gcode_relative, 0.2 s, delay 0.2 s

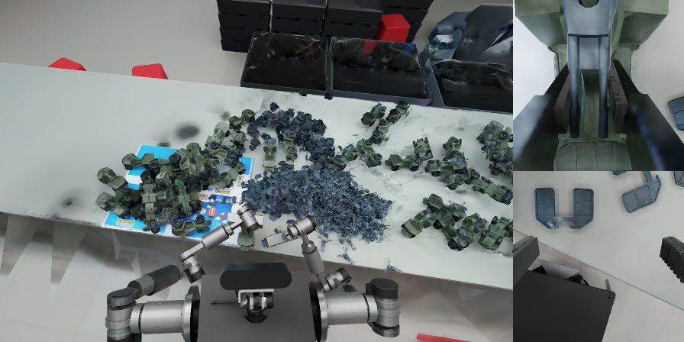R 350 -131 101, 25 6 -97, 25 -97 0, 75. L 437 18 66, 18 -4 -98, -15 -99 1, 18. Camera -105 9 1384, 55 -3 -83, -4 -100 1

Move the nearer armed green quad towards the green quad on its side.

T1 G91 G1 X0.0 Y0.0 Z0.0 A0.0 B0.0 C0.0 S76.7
T2 G91 G1 X1.7 Y34.9 Z12.4 A0.6 B0.5 C0.0 S0.0
